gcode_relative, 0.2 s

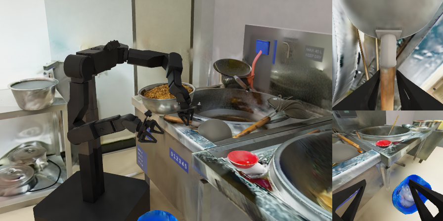R 445 -217 109, 93 3 -37, 3 -100 -2, 99. L 499 120 62, 24 -3 -97, -14 -99 -1, 36. Camera 1003 -1597 789, -33 88 -34, 94 35 0

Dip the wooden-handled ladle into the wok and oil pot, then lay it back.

T2 G91 G1 X0.4 Y0.0 Z0.3 A0.1 B0.0 C0.2 S0.0
